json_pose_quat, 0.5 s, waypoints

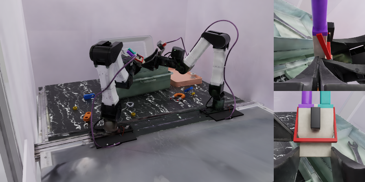R 325 -1 225, 47 86 19, 83 -50 24, 49. L 297 50 228, 84 -49 22, -49 -53 69, 0. Camera -919 553 583, 86 -35 -37, -38 -93 0
{"right": {"position": [0.325, -0.001, 0.225], "rotation": [0.312, -0.504, -0.390, -0.705], "gripper": 0.049}, "left": {"position": [0.297, 0.050, 0.228], "rotation": [0.476, 0.619, 0.082, 0.619], "gripper": 0.000}}

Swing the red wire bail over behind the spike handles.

{"right": {"position": [0.324, -0.001, 0.224], "rotation": [0.313, -0.502, -0.394, -0.704], "gripper": 0.005}, "left": {"position": [0.301, 0.040, 0.249], "rotation": [0.475, 0.617, 0.083, 0.622]}}
